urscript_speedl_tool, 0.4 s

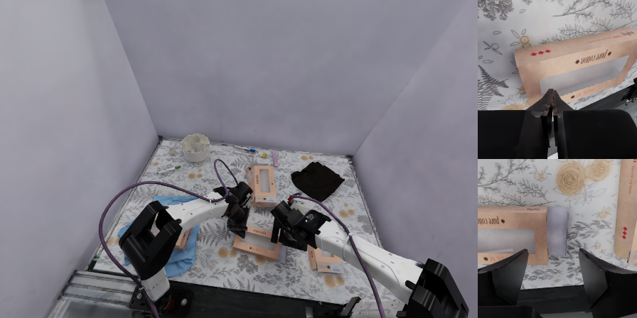R 197 729 237, 7 94 34, 97 2 -23, 68. L 43 757 273, 37 93 0, 90 -36 -24, 0. Camera 805, 2 75 66, 100 -3 0

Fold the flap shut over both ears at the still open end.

speedl(in_tool([-0.008, -0.003, 0.011, -0.02, 0.01, -0.03]), a=5) # right
rq_move(74) # right
speedl(in_tool([0.000, 0.000, 0.000, 0.00, 0.00, 0.00]), a=5) # left
rq_move(255) # left
